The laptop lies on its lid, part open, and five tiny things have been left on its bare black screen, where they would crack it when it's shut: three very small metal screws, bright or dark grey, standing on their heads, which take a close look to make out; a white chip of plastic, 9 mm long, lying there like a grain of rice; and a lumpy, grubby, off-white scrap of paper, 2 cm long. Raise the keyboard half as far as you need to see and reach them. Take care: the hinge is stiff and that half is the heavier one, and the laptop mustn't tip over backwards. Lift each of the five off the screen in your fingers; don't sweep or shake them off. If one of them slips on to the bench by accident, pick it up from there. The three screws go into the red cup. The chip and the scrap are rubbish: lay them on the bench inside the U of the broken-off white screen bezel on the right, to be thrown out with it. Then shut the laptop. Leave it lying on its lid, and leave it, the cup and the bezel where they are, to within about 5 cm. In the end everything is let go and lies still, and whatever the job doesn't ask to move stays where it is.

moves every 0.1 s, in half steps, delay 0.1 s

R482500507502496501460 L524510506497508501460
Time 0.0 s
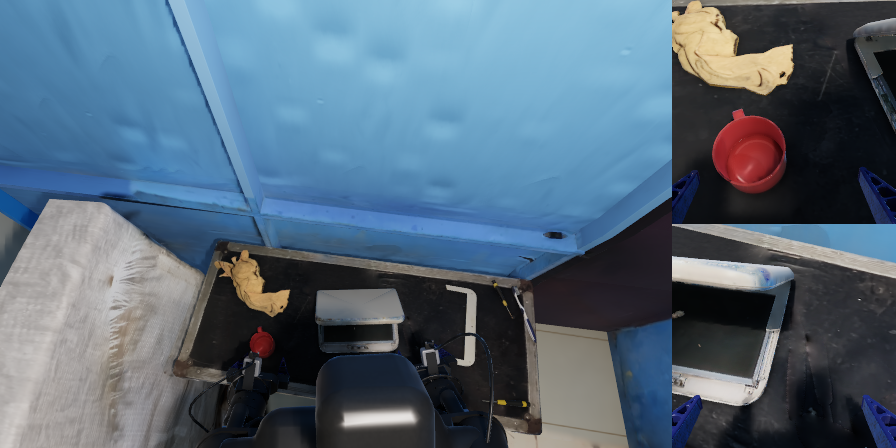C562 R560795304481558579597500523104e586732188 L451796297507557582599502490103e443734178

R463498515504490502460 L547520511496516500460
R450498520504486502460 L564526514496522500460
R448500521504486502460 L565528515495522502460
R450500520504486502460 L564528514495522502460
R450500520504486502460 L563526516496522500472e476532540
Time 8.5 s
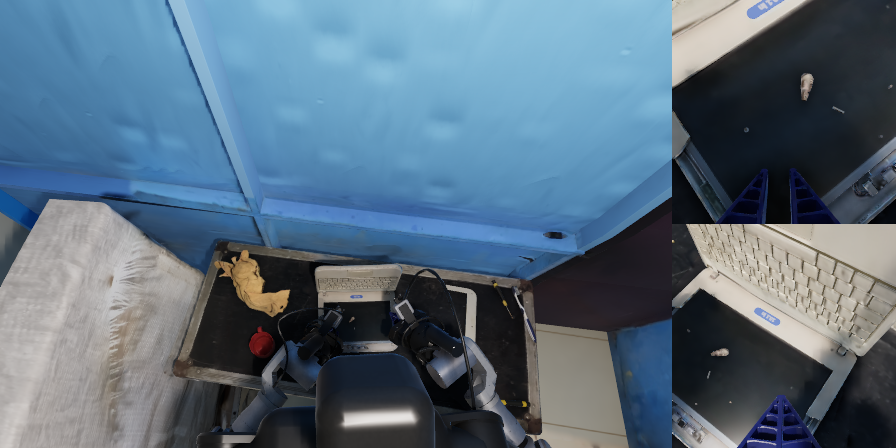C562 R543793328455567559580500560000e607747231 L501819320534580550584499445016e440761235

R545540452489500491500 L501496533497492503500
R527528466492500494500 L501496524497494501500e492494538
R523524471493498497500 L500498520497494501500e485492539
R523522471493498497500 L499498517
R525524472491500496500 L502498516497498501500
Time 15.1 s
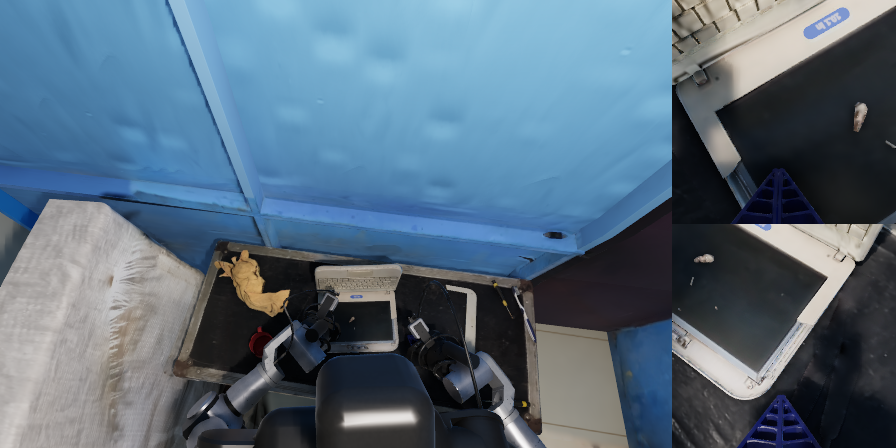C562 R556804314460577550578500562004e614738224 L497817329526584548588500453002e433756251

R470510513499472491519 L458494486
R463514515498466488500 L452490484497496501500
R460512518498464488500 L447492482497494503500
R460512518498464490500 L450492479497494501500
R462512518498464490500 L450492481497496501500
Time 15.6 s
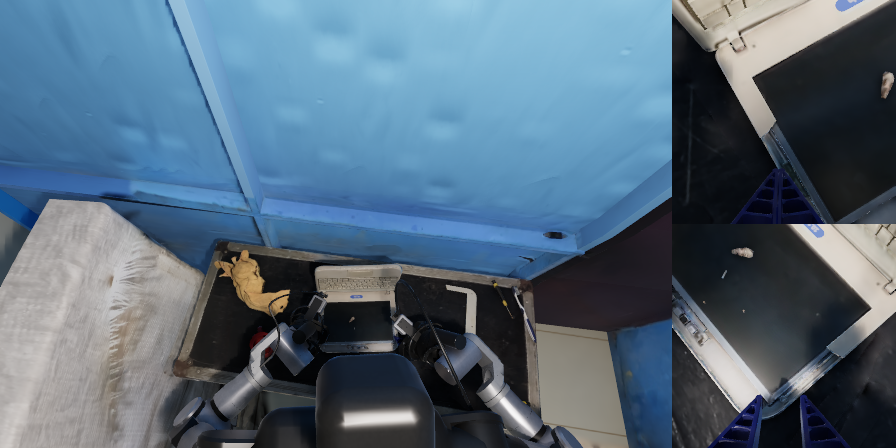C562 R548807317455581537559496581026e615739239 L487815326523585547590500456002e426754248

R462514518498464488500 L448492480497496501500
R460514518498464488500 L450490481497494501500
R458514517498464490500 L450492481497494503500
R458514517498464490500 L450490481
R460514518498464488500 L450490481497496501500
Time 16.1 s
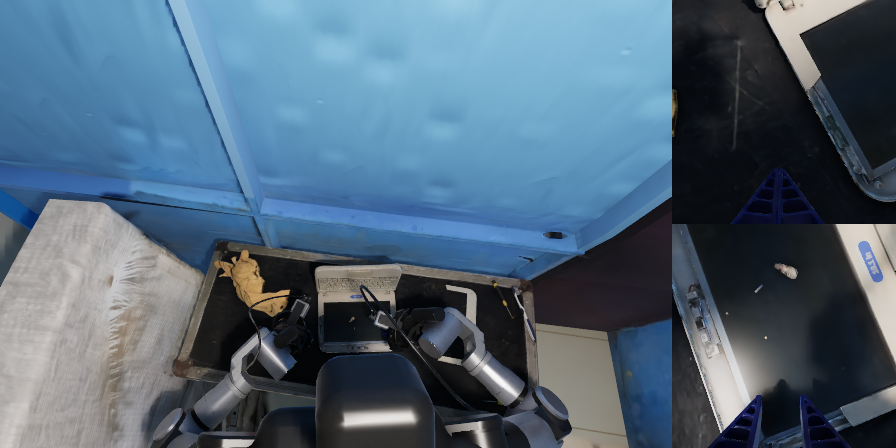C562 R538811321454586520528493596026e611741258 L474812321521586546591500459002e418751242

R458512517498464488500 L450492481497494501500
R458512517498464490500 L449492483497494501500
R458512517498464490500 L448492480497496503500
R460514518498464488500 L447492482497496503500
R458514517498464488500 L450494481497496501500e480484470
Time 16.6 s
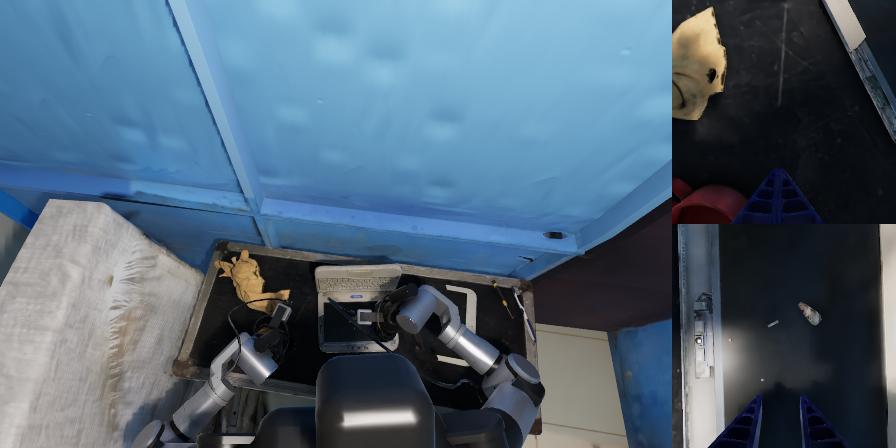C562 R528814325459591504495494600026e600741275 L462810316518588544593500463002e410745236

R461514516498466490500 L450496481497496501500e481482468
R476508510498480495500 L469498487
R479506508498482495500e471480538 L472498490499496502500
R475508507499478493500e464474543 L471500487
R473506512501478494500 L466500488497498501500
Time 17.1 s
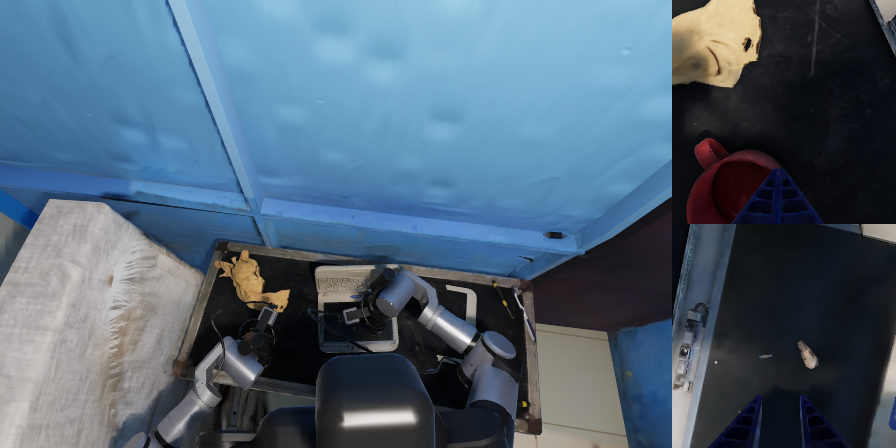C562 R521817328466594493471497596026e589738287 L452809313516589543594500466002e406742231

R484506506500488496500 L479500493
R487504505499490497500 L483500495
R488504503499488497500e479480524 L483502493499498502500
R486504503499490497500e478476526 L482502492
R492504508500490496500 L485500494
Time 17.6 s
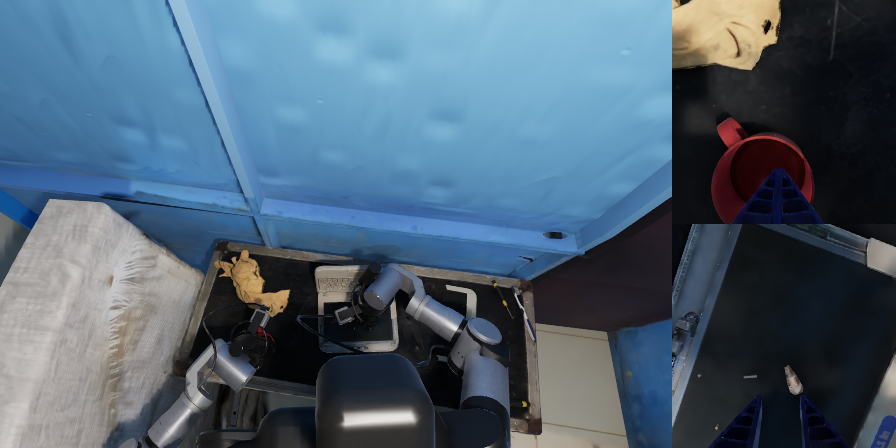C562 R516818329471595488459499591026e582734293 L447809311515589542594500467002e403739229

R491504505499492497500 L487500495498498499500
R488502502499492497500 L488500497
R488504502501492498500 L486502496
R492502508502492496500 L485504494
R500502504e490464524 L489502495
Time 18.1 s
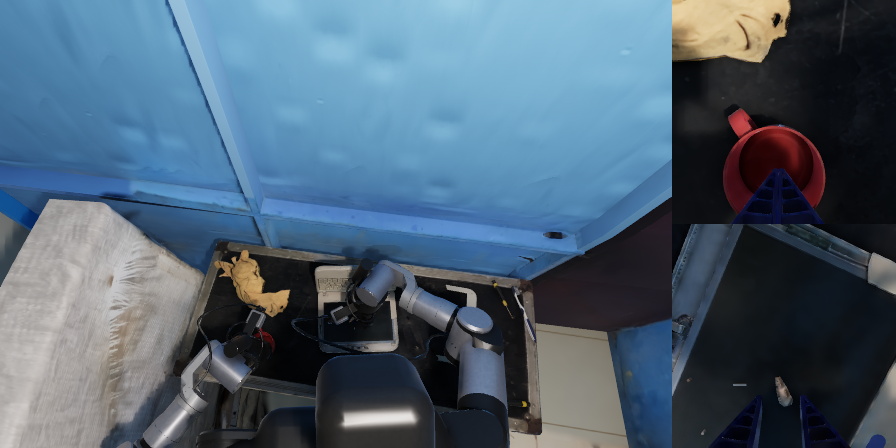C562 R514819330474595485453500588026e578729298 L445809310515590542595499467002e402737227

R502500505e497480512 L493502497
R504502502 L496502498
L496502498
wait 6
R500502500 L499504502
R500506500 L500508504
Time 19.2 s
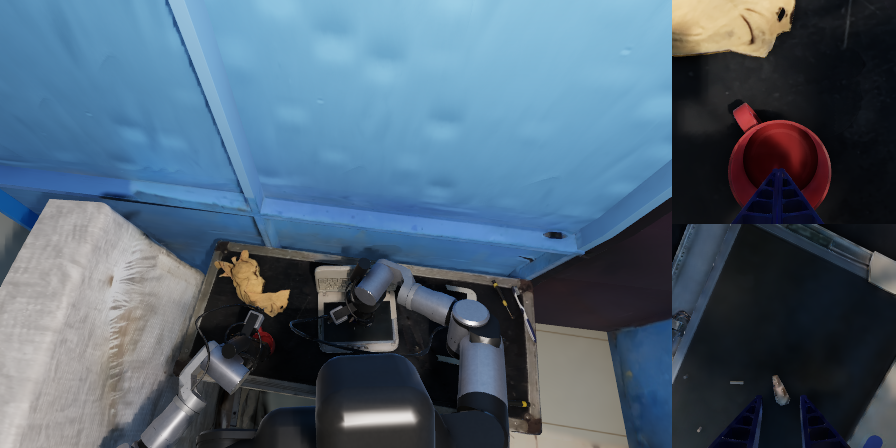C562 R514819330475596486452501588026e576724301 L444809309515590542595500468002e401737227

R500508500 L503510503
R499508497e496482509 L507510505
R500506500e497480512 L505510504
R505504504 L505506504
L505506504
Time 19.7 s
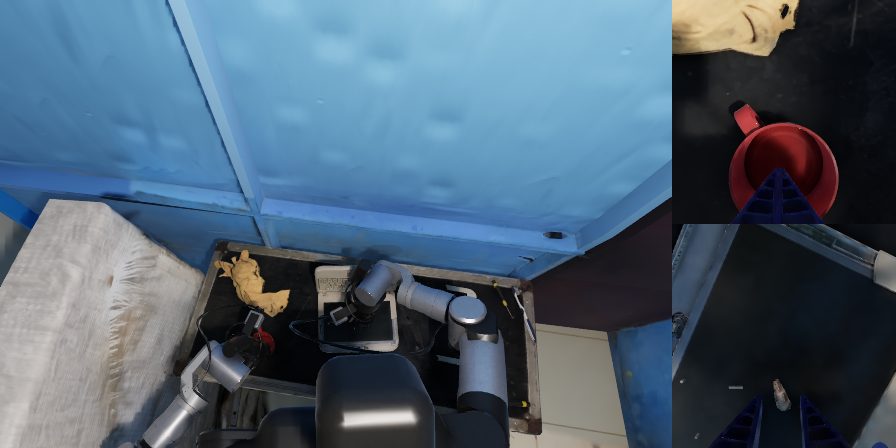C562 R514821330475596485452501588026e576722302 L443812310514590542595500468002e402738227

R500502500 L507508505
L505510504
R498502499 L505510504
Re497486507 L505510504
R498504499e497486507 L507510505
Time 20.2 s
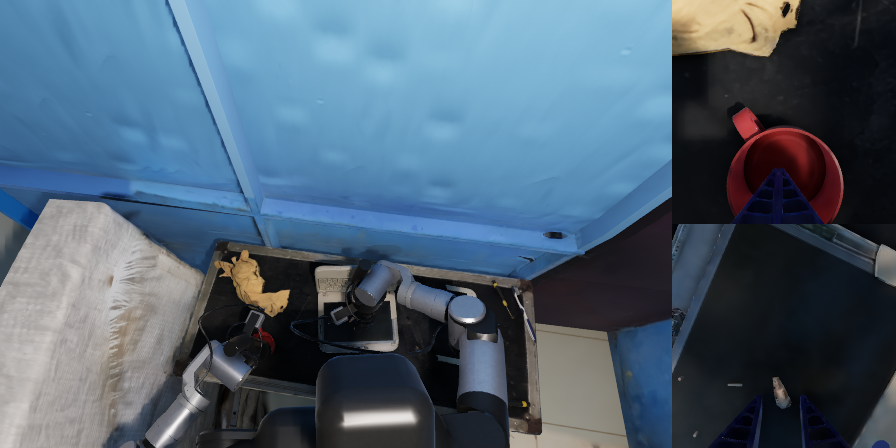C562 R514821330475596485452501588026e575722302 L443814311514590542595500468002e403739227

R503504503 L507510505
R504504502 L505510504
L505508504
L505508504
R500502500 L507510505
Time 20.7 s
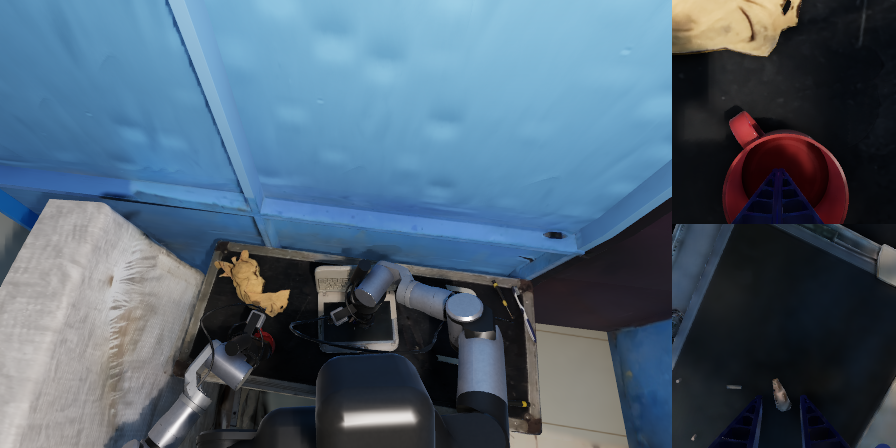C562 R514822330475596486452501588026e575720303 L444816311514590542595500468002e404740228

L507510505
L507510505
L505510504
R498502499 L505510504
L505510504
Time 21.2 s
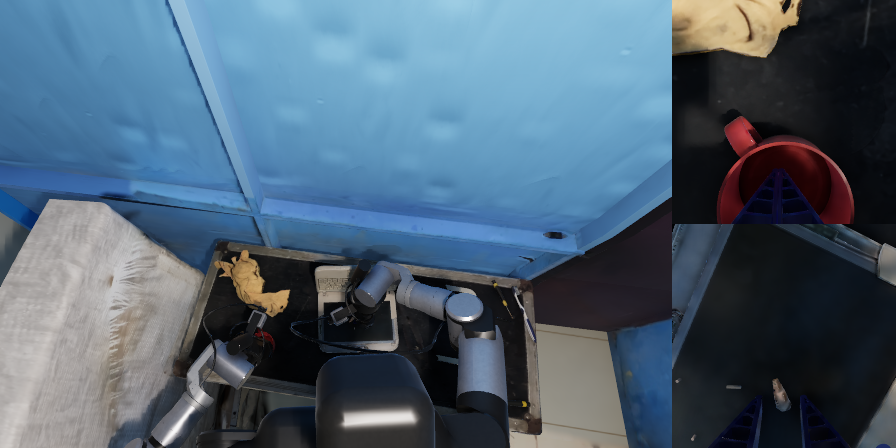C562 R514822330475596486452501588026e575720303 L444819312514590542595500468002e405741229

L507510505
L507508505
R500504500 L505504504
R500506500 L504500502
R500506500 L506498502
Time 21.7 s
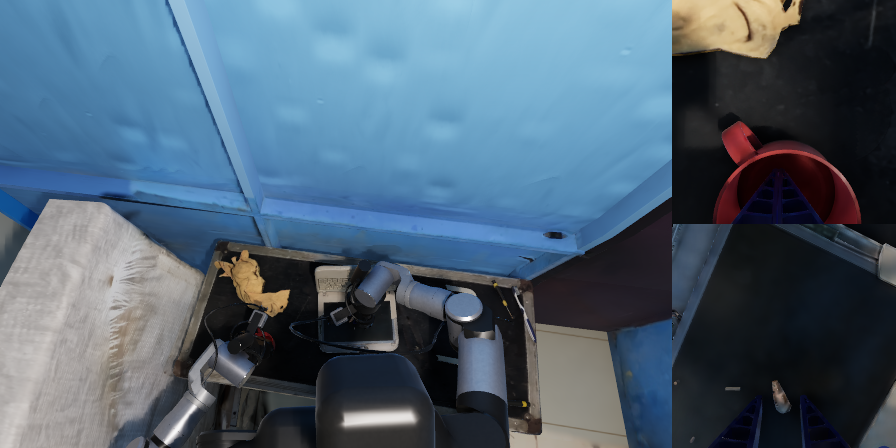C562 R514823330475596486452500588026e574720303 L444821313514590542595500468002e406742229

R500506500 L506498502
R500500500 L500500500
L500500500
R500498500
hold
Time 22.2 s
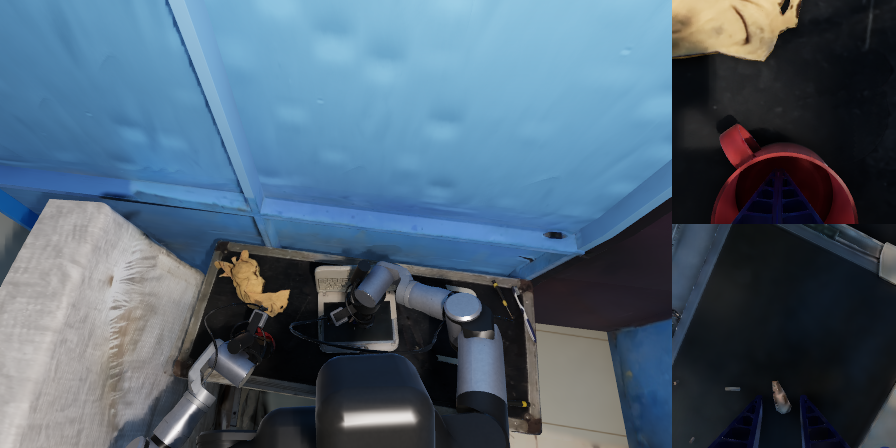C562 R514823330475596486452501588026e574720303 L444821313515590542595499468002e406742229

hold
hold
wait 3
R502500501500500500495 L500500500500500500514
R502500501500500500495 L500500500500500500514
R500500500500500500493 L500500500500500500509
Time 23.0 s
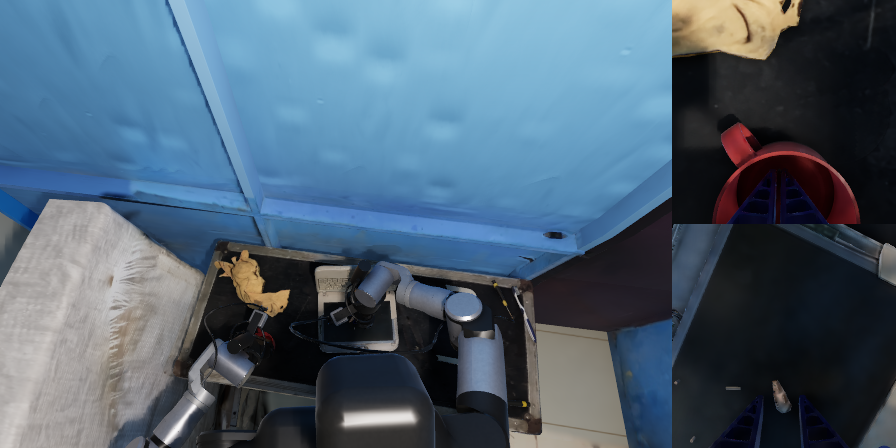C562 R514823330475596486452500588024e574720303 L444821313515590542595499468010e406742229

R500500500500500500493
R500500500500500500493
R500500500500500500493
R500500500500500500494
R500500500500500500495
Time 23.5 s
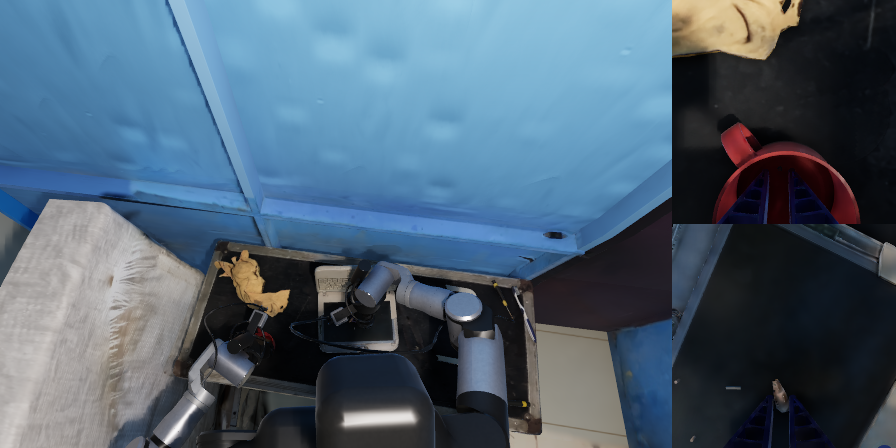C562 R514823330475596486452500588011e574720303 L444821313515590542595499468015e406742229

R500500500500500500495
R500500500500500500495
R500500500500500500495
R500500500500500500495
R505492498500500500506 L500482496
R509486495 L499464491
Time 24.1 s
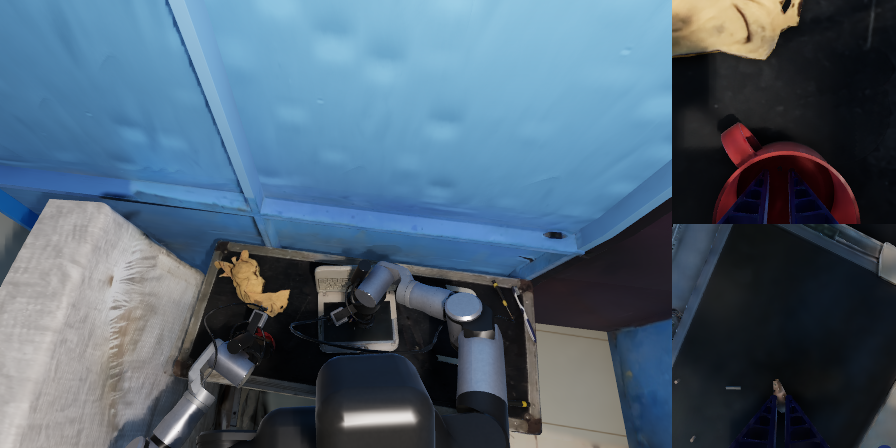C562 R515822330475596486452500588008e575720303 L444820313515590542595499468015e405741229

R508488497 L501470494
R508490497 L501478494499500502500
R510490498 L501478492
R508490497 L502474494
R506492496 L502478496
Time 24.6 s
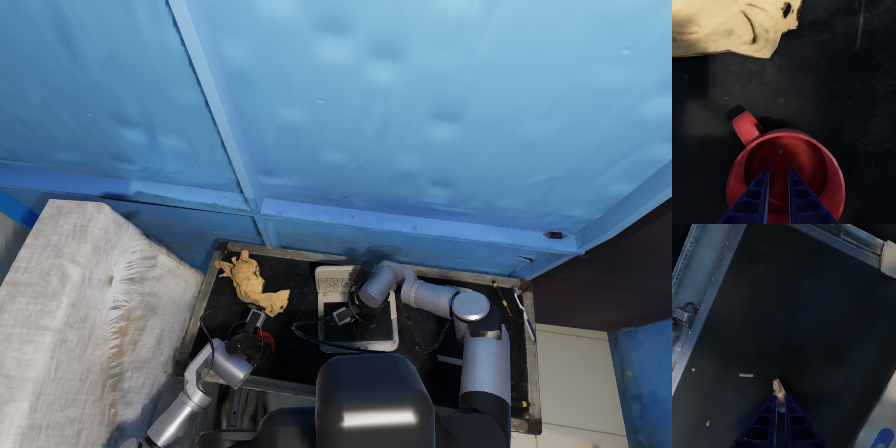C562 R516819329475596486452500588008e578717304 L444813311514590541595500468015e403739229

R505494498 L501486494
R507494499 L502488494
R504494500 L502490494
R504496500 L502488496
R504496500 L500488496
